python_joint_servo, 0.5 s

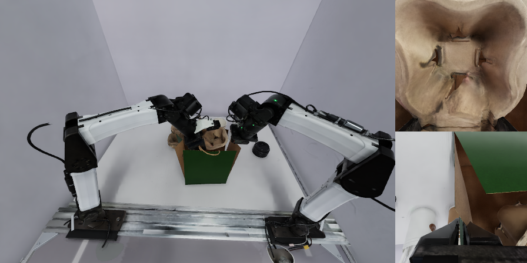R joints 48 91 94 -72 10 44, 255 -152 252, 36 16 -92, -8 99 14, 4. L joints -55 108 107 -56 11 23, 248 -11 249, 15 -55 -82, -98 -17 -7, 70. Camera -177 12 696, 74 0 -67, 3 -100 3
right.servo_j([0.844, 1.588, 1.644, -1.254, 0.170, 0.769])
right.gripper.move(0.004)
left.servo_j([-0.960, 1.878, 1.870, -0.975, 0.194, 0.397])
left.gripper.move(0.070)

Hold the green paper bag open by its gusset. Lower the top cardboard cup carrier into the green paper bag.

right.gripper.move(0.003)
left.servo_j([-0.990, 1.990, 1.981, -1.064, 0.155, 0.407])
left.gripper.move(0.066)
